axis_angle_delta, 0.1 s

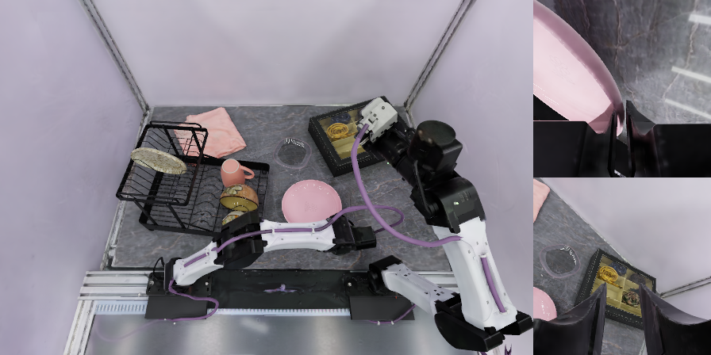R 274 -200 448, 89 42 -16, 44 -72 54, 34. L 154 -122 59, 48 -1 -88, -88 -1 -48, 7. Camera -161 11 969, 50 2 -87, 1 -100 -2

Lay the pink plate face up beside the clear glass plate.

right position: 0.0 0.0 0.0; rotation: 0.03 1.00 -0.05 0.1; gripper: 3.4
left position: 0.0 0.2 0.0; rotation: 0.55 -0.58 0.61 0.3; gripper: 0.0
